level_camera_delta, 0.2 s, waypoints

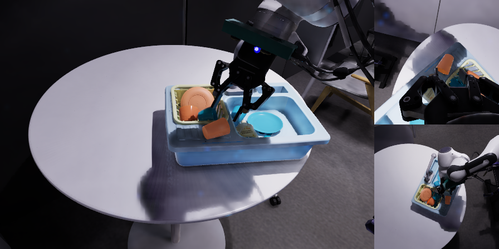R 96 347 456, -41 85 -32, -78 -15 61, 56. Camera 502, 2 65 76, 100 -3 0

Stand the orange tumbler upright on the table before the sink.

R507494493487526507501
